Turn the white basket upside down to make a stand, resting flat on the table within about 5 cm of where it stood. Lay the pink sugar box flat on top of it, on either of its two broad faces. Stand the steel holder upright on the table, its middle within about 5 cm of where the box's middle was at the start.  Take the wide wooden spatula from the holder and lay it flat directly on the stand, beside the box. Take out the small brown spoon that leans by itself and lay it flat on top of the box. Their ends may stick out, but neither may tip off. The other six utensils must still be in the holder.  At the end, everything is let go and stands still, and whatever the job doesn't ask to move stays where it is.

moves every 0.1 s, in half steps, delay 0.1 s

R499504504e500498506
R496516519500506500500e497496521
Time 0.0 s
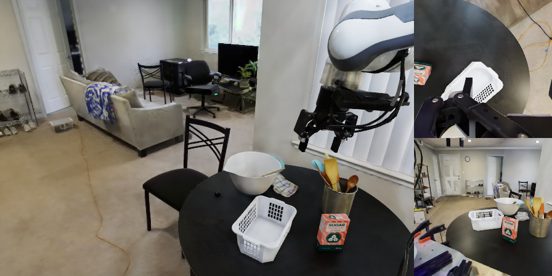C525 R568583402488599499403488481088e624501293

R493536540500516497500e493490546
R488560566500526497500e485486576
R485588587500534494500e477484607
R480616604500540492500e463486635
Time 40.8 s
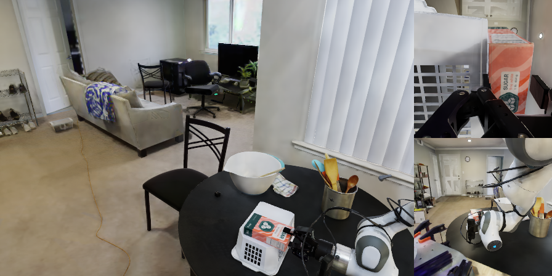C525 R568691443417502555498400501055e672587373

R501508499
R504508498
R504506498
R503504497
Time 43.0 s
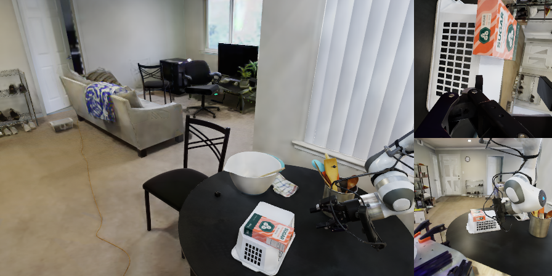C525 R597676449415548519454413516066e656544374

R570470551489482441500
R570472557492484441500
R554486539494490456500
R556488543498492458500
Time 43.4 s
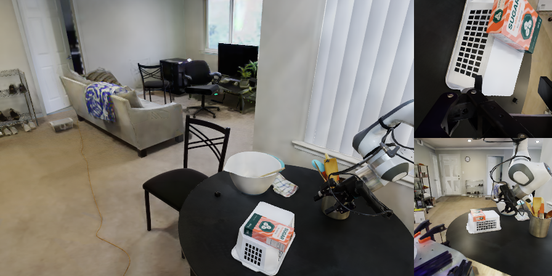C525 R605667459431572507429431514068e643534374

R561492546501492455500
R557500536500494462500
R556494546505494459500
R560490556507494454500
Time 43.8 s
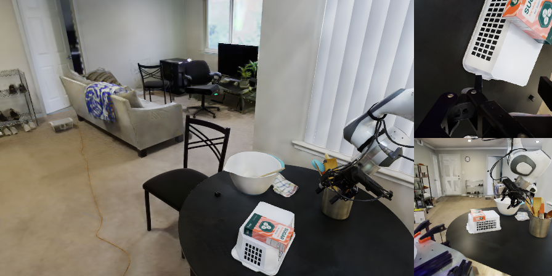C525 R610665465443582506418443511068e636531374

R553496543506494462500
R553492552510496460500
R559492560514496456500
R554498547511496464500
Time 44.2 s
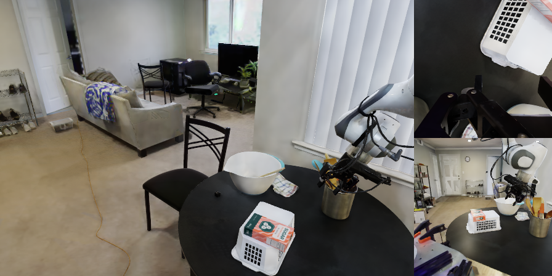C525 R616661473460591509409459507068e630530375

R553496554515496463505
R559496563518496460505
R553502552516496465500
R552500559520496467500
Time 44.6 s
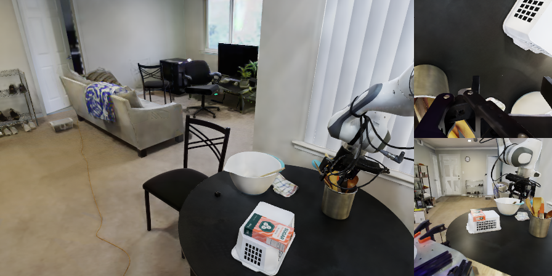C525 R622658482476596516403475503073e625530375

R555502567525496464500
R552508556521496468500
R551514563524496468500
R554516574530494468500
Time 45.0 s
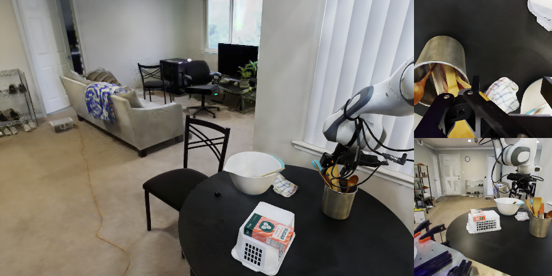C525 R627654491490596527401490500073e621530376

R548520563524494474500
R550522570527494473500
R553522579531492472500
R545522566527492476500
